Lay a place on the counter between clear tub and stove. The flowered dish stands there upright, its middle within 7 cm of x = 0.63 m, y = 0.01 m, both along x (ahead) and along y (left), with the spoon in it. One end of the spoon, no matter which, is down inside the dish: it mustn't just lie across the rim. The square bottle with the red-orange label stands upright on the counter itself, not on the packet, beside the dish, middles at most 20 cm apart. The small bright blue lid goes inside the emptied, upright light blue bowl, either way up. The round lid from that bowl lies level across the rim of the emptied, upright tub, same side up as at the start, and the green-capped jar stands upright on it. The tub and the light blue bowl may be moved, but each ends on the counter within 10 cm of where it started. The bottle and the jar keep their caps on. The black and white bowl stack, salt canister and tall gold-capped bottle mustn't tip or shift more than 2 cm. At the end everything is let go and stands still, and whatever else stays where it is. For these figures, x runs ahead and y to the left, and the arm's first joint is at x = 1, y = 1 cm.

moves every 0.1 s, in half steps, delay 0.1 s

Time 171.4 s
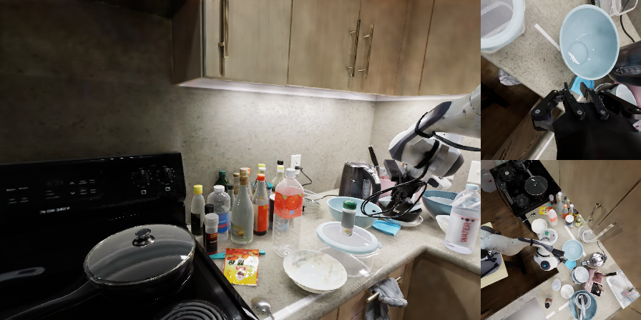C512 R653596460480592534534474590036e633493333

R539576551502546531500
R531586564502544528500
R524574562502536520500
R524568562504532516500
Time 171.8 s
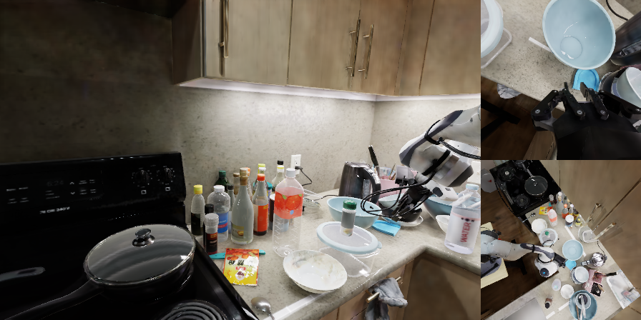C512 R658603462473589538554481582036e638499335

R522558559505530514500
R520546555505526512500
R518542549504520510500
R517540545504516507500
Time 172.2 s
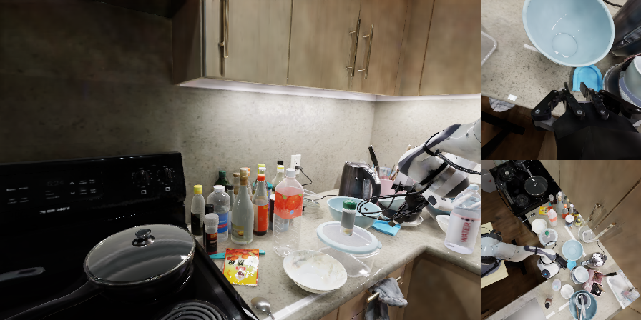C512 R659610466472587541565485575036e641508337

R513536540504514507500
R511530536504512504500
R510528532504510504500
R509528530503508503500
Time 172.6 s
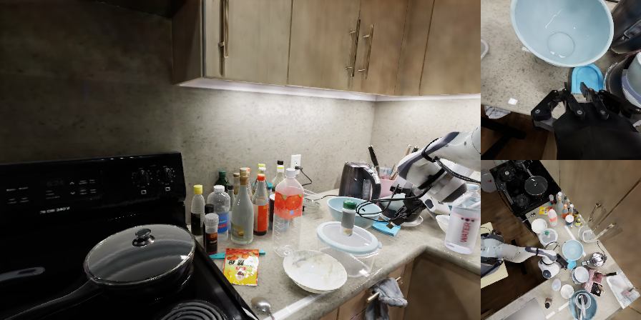C512 R660614469472586543568486572036e642514338

R509530530503508503500
R507532529503506503500
R507530526501506501500
R508524523501506501500
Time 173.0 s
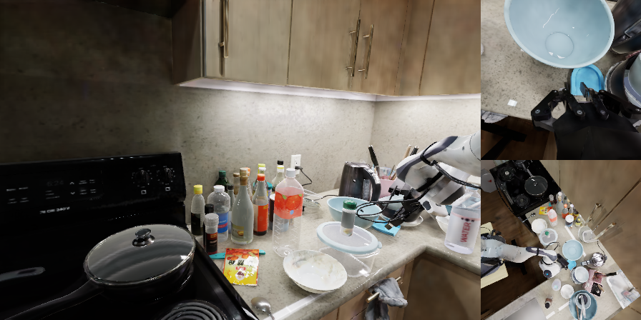C512 R659616471472585544568486572036e642517338

R509518519
R509516516
R511514515
R509514513
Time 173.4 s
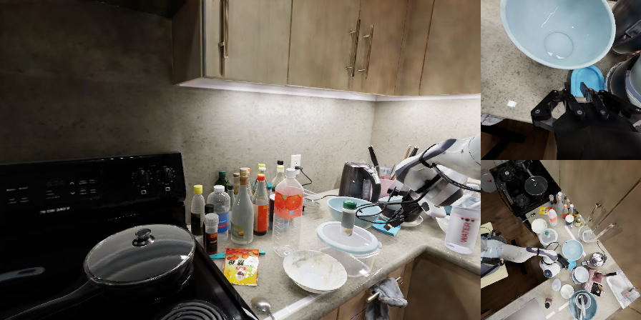C512 R659617472472585544569486571036e642520339

R509512513
R505502514
R502490517
R499484514
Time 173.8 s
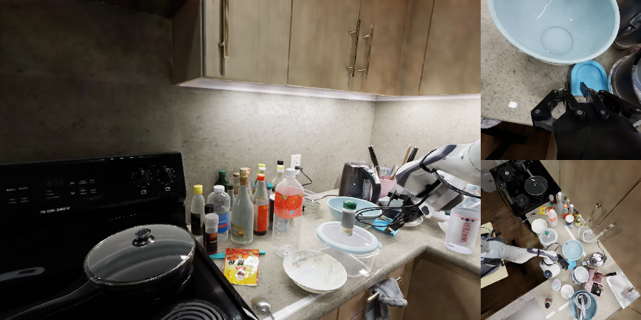C512 R660620472472585544571487569036e643523339

R498484507
R499492501
R500498497
R500502494
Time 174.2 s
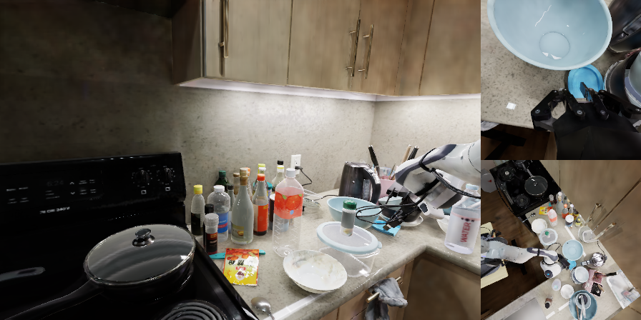C512 R660618474472585545571486569036e643524339

R500502494
R500502494
R500502494
R500502494
R500502494
R502502496
hold
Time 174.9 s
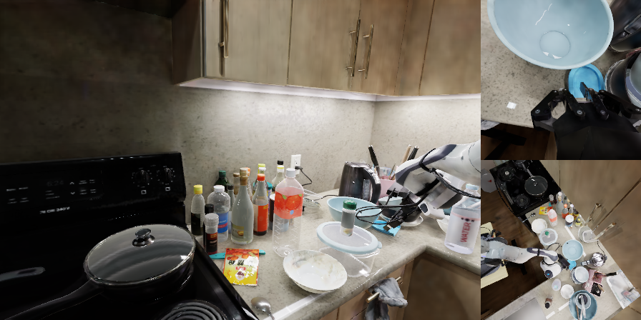C512 R660619474472585545570486570036e643524339

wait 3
R494504500
R492510500
R490510501
R489514502
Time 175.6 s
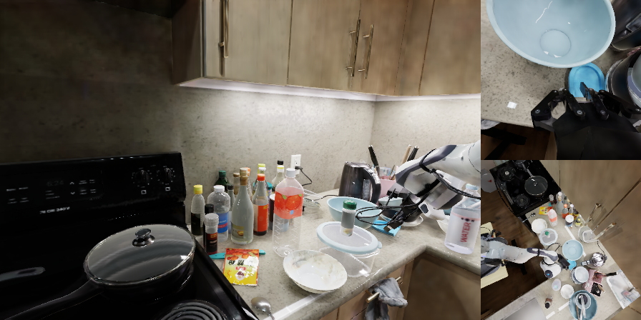C512 R660619473472585544570487570036e643524339

R487516504501502499500
R488518505
R490518507
R494518508
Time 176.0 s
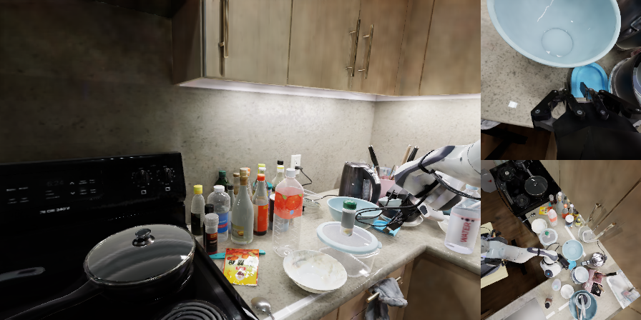C512 R659621472472586544570487570036e643524339

R495516510
R497516511
R497516514
R497512514
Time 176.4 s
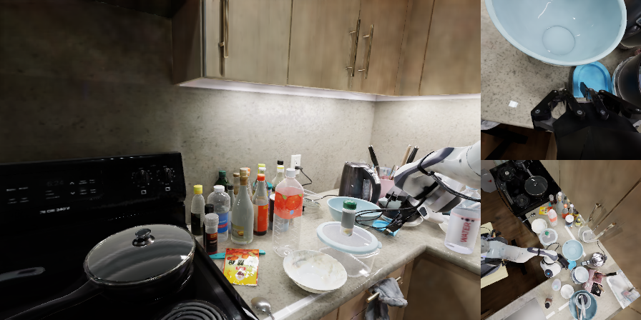C512 R659622472472586543570488570036e642525339

R495510515
R496506517506502500500
R496504517506502500500
R496504517506502500464
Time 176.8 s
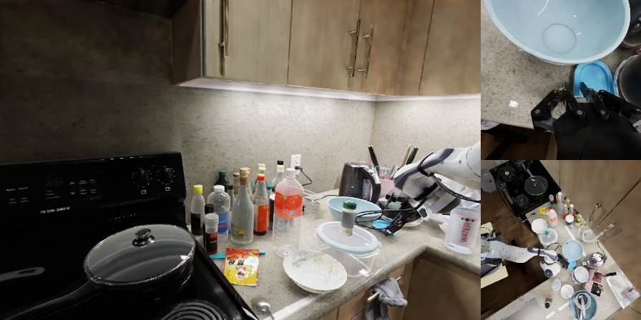C512 R659623471472586543570488570036e642526339

R496504517506502500464
R496504517506502500466
R498504513503502500476
R500504508503502500486
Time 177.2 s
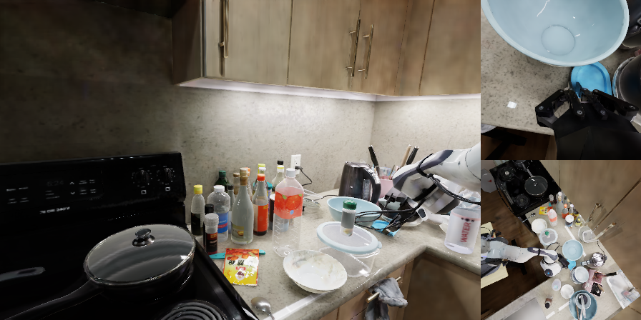C512 R658623473472585544570487570014e642527339

R500504503500502500486
R500504500500500500486
R500504497
R502504496
